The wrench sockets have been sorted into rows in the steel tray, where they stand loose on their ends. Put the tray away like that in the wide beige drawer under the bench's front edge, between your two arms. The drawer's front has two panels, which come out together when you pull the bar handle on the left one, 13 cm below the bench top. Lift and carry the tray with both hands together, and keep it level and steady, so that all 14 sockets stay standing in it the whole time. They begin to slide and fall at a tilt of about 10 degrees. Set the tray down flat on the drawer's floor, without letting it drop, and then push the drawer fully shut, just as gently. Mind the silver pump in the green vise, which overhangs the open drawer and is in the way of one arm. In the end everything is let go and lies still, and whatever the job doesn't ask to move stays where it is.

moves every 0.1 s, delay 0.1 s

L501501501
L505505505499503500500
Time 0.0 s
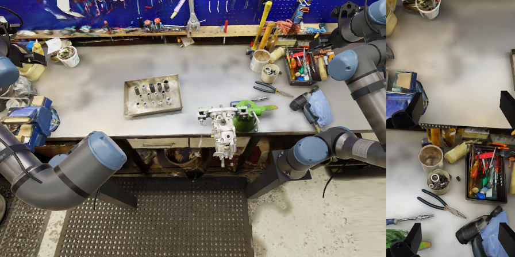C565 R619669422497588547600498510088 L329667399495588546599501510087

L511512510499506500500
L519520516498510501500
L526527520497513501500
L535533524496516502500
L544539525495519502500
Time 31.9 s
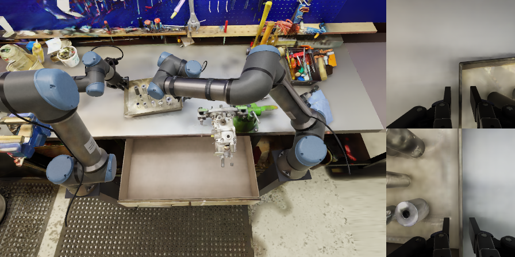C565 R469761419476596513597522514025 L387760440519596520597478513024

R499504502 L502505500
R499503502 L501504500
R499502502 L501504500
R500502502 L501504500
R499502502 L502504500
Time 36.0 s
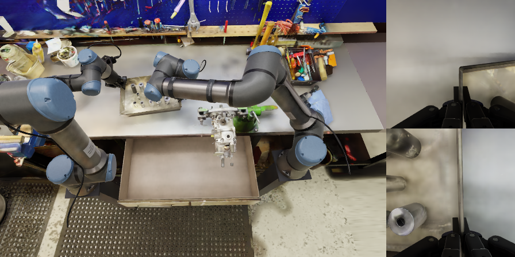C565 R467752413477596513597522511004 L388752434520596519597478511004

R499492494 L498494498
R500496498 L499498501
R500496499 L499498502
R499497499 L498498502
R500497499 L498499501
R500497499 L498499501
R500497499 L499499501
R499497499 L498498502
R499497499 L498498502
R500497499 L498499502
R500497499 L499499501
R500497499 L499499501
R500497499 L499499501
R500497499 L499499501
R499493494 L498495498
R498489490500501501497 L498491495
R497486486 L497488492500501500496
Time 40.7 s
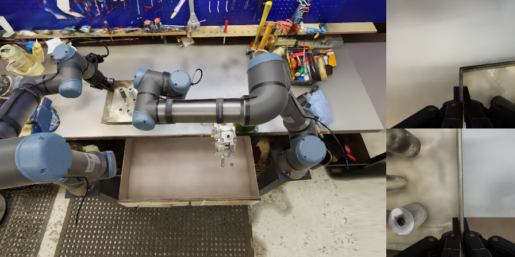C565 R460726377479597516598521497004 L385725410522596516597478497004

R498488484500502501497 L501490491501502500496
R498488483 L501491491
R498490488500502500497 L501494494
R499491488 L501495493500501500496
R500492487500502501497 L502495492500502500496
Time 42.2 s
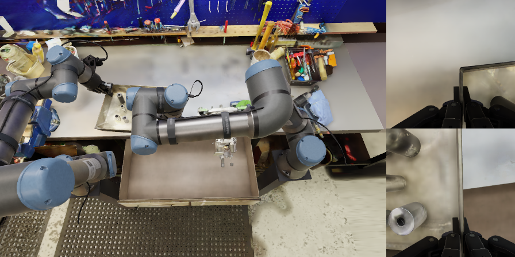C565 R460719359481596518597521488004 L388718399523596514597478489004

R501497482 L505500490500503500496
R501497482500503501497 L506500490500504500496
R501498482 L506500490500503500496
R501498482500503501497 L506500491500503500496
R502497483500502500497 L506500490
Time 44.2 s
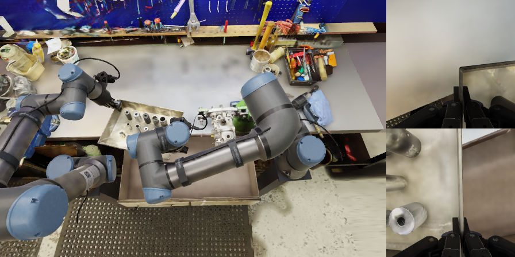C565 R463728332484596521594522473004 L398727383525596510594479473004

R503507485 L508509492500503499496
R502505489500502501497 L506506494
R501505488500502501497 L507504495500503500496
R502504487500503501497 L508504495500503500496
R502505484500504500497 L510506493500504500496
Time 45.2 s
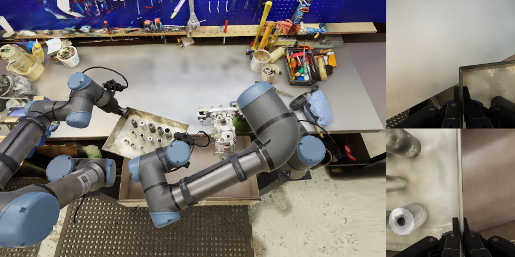C565 R466734319485596523591522464004 L406733376526596508591478463004

R501503488 L508505494
R503503488500502500497 L508503493500502500496
R504502487500502501497 L509503492500502500496
R505503484500503501497 L512504490500503500496
R505502484 L512505490500503499496
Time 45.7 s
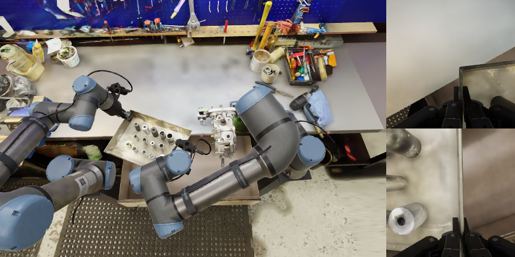C565 R468736313487596523589522461004 L410735373526596507589479460004

R505503484500503501497 L512504490
R506504484 L512504489499503500496
R505503484500503500497 L512504489
R505503484500502500497 L511504489500503500496
R503502488 L509503493
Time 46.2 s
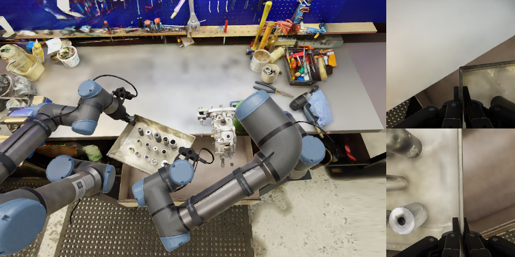C565 R470737307488596524588522457004 L415737368526596506588478457004

R505503490 L509503492
R508504490 L510504491
R511505488 L511506488
R510503488 L511506488
R510503488 L511506488
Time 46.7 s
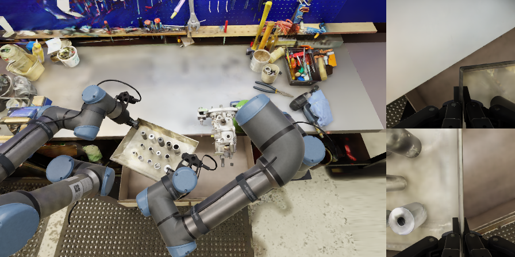C565 R473740302488596524587522457004 L419739365527596506587478456004

R511503488 L512506488
R511503488 L512506488
R510503488 L512506488
R507502491 L508504491
R508501492 L509504492
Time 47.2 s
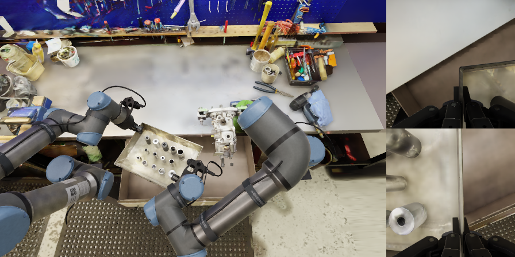C565 R478743297488596524587522457004 L424742359527596506587478456004

R509501492 L510504492
R512502489 L514505490
R512503489 L513505490
R512503489 L514505490
R512502490 L513505490
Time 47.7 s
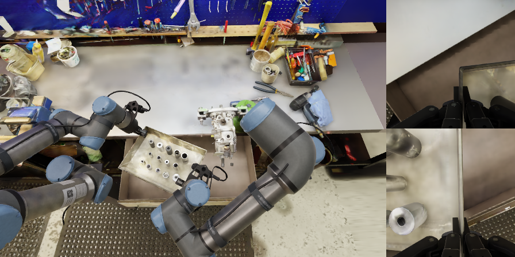C565 R483745293488596524587522457004 L429744355527596506587478456004

R512502489 L514505490
R512502490 L513505490
R508501492 L510503492
R509501493 L510503493
R511501493 L511503493
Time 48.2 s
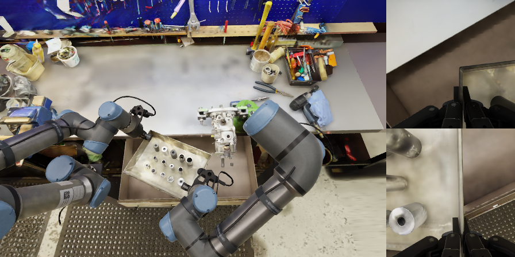C565 R488746290488596524587522457004 L434746352527596506587478456004

R514502492 L515504492
R514501493 L515503492
R514501492 L515503493
R514501492 L515503492500499500496
R514502492 L515503492
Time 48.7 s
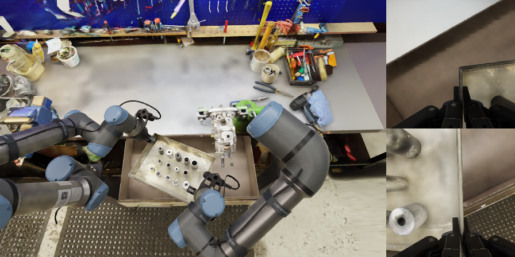C565 R495748286488596524587522457004 L440748348527596506587478456004

R514502492 L515503492
R509501495499499501497 L511502495
R510500496 L510502495
R511501497 L511502496500499500496
R515502496500499500497 L515503494
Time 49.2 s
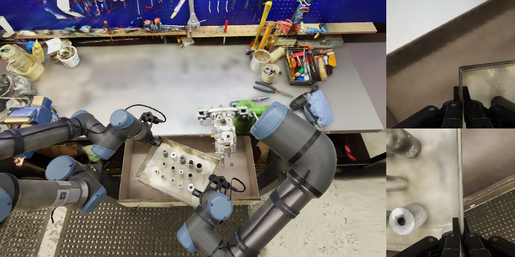C565 R500749284487596524588522457004 L445749345527596506588478457004

R515502496 L515504495500498500496
R515502496500498501497 L515503494
R515502496 L515503494
R515502496499498501497 L514503494500499499496
R515502496 L515504495
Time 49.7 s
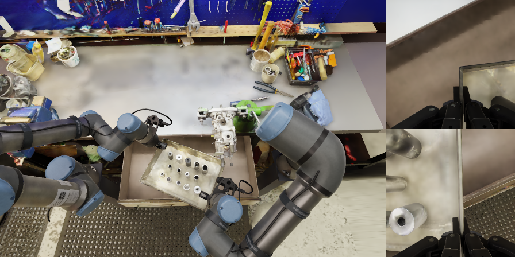C565 R507751283487596524589522459004 L450751343526596507589479459004

R510501497 L510502496
R510501498500499501497 L511502497500499500496
R511501500500498501497 L510502497
R516503500 L514503497500498500496
R515503500499498500497 L513504497
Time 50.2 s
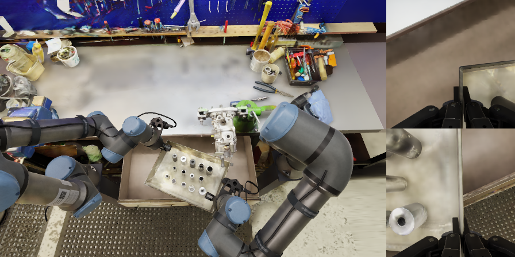C565 R513753282486596524590522461004 L455753341526596507589479461004

R515503500499498500497 L514504497500498499496
R515502500499497500497 L513504496500498499496
R515502500 L514503496500497499496
R515503499500498501497 L513503496
R514503501500498501497 L513503498500498500496
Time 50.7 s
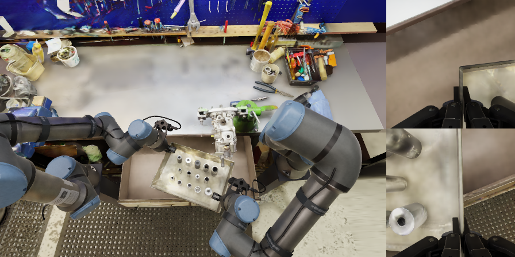C565 R520755282486596523591522464004 L460755339526596508591478464004

R514504503500497501497 L511504499500498500496
R514503504499497500497 L511504500500497500496
R514504504499497500497 L511505499
R514504504499497500497 L511504499500497500496
R514504504500497501497 L511505499
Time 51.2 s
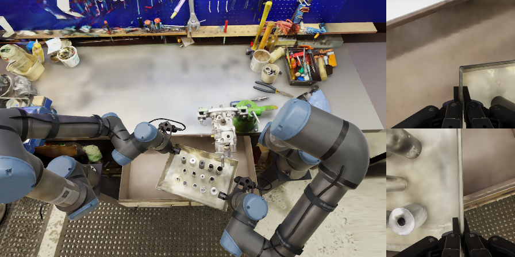C565 R527757284485596522592522468004 L465757339526596509592479467004

R514504504 L511504499500497499496
R509502502500498501497 L508503500
R507502505499498500497 L505503501500497500496
R507503507499496500497 L504504502500497500496
R510505510499496500497 L505505502500496500496
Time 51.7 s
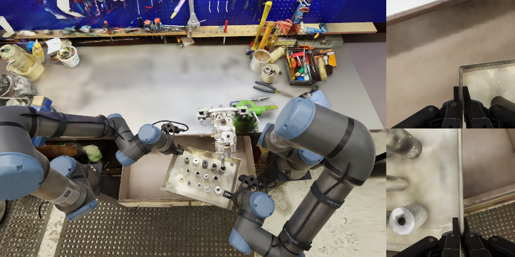C565 R532759287484596522593522471004 L468759339525596510593479472004

R510505510500496501497 L505505502500496499496
R510505510500496501497 L505506502500496500496
R509505510500496501497 L505506502500496500496
R508505509499496500497 L504506502500497500496
R506505510499496500497 L502505502500496500496
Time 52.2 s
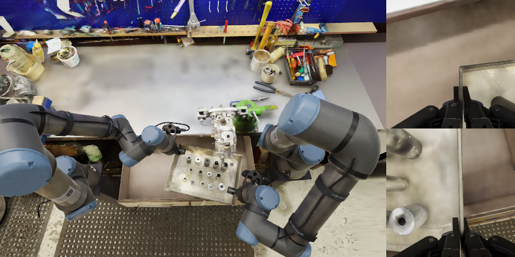C565 R536762291483596521595522477004 L469762340525596511595478477004

R505506511499496500497 L501506503500496500496
R505507512500495500497 L500507503500495500496
R504507513500496501497 L500507503500496499496
R504507513500495501497 L499507503500496499496
R504507513499496501497 L499508503500496499496
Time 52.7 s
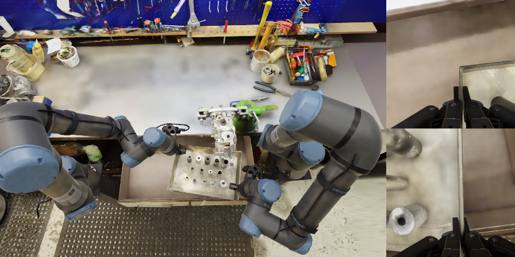C565 R539765297482596520596522483004 L469765341524596513596478483004

R504507512499495500497 L499508503500496500496
R502504508499497500497 L500506502500497500496
R501506508500497500497 L499506502500497500496
R501508508500497500497 L499508503500497500496
R502511511500497501497 L499511503500496500496
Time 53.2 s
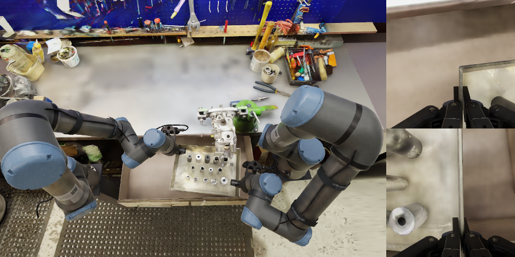C565 R541769302480596518597522489004 L468769342523596515597478488004

R502511511499497501497 L499512503500496500496
R501511511499497501497 L498512503500496500496
R501511511500496500497 L498512502500497500496
R501511511500496500497 L498511503500497500496
R501509509500497500497 L499509502
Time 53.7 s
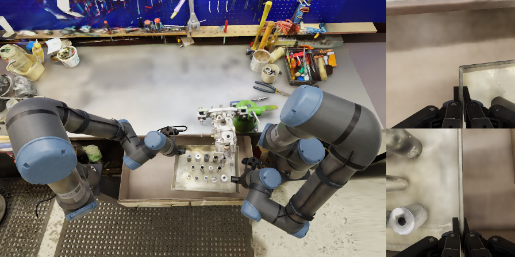C565 R542774307479596517597522494004 L467774343522596516597479493004

R500510507 L499510502500497499496
R500512505500498500497 L499512501
R500515506 L499515502500497500496
R500516505 L499515502
R500515505499498500497 L500516502500498500496
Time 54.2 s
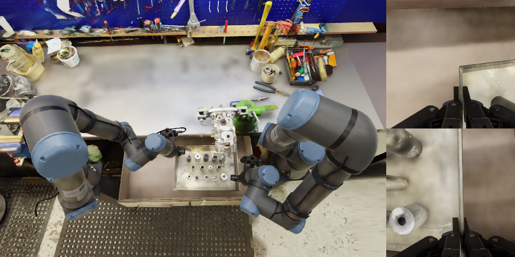C565 R542780310479596517598522497004 L467780344522596517598479497004

R501516505 L500515501
R501515506500498500497 L499516501500498499496
R500515506500498501497 L499514501
R500515505 L499516501499498500496
R500515503 L500516501
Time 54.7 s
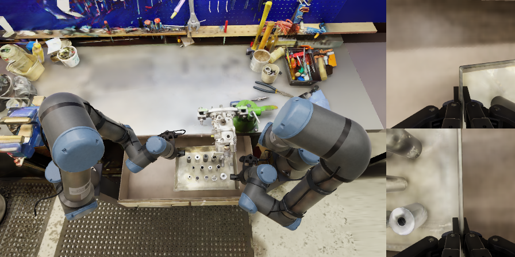C565 R543787313478596516597522500004 L466786344522596517598478499004

R500516502 L500517501
R499516502 L500516502500499500496
R499517503500499500497 L499516502
R500516502 L500516502
R500516502 L500516501500499500496
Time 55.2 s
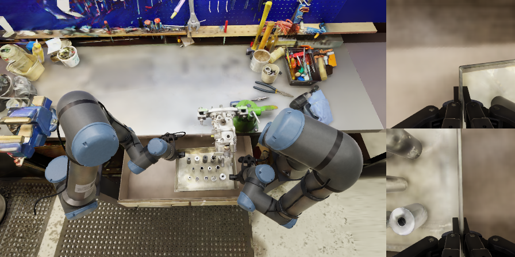C565 R543794315478596516597522501004 L466794345521596517598478500004

R500516502 L500516501
R500512501 L500512501
R500510501 L500511501
R500510499 L501511501
R500512499 L500512501
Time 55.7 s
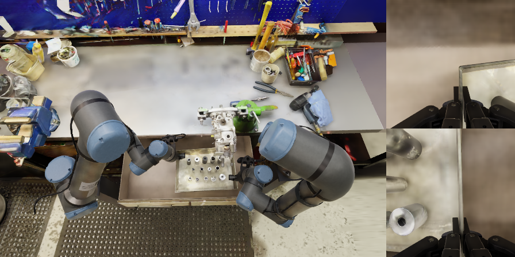C565 R543800315478596516597522501004 L466800345521596517598478501004

R500511499 L500511501
R499509498 L500510500
R499509498 L500510500
R499508498 L500509500
R500507499 L500507501
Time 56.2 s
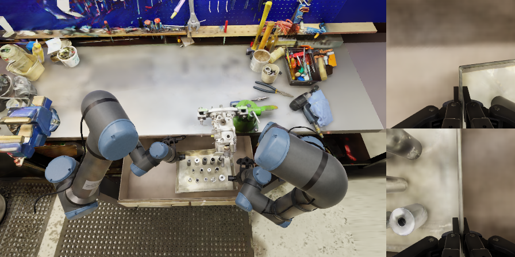C565 R543804315478596516597522501004 L466804345521596517598478501004

R500506499 L501506501
R500506499 L500506500
R499506498 L500506500
R499505498 L500505500
R499504498 L500505500
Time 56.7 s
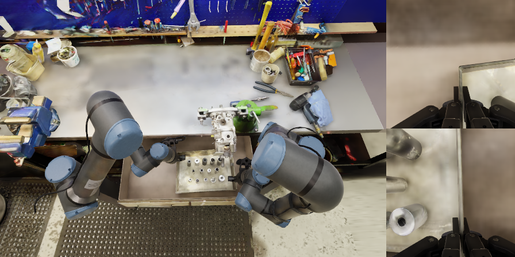C565 R543807315478596516597522501004 L466807345521596517598478501004

R500504499 L501504501
R500503499 L501504501
R500503498 L500503501
R499503498 L500503500
R499503498 L500503500
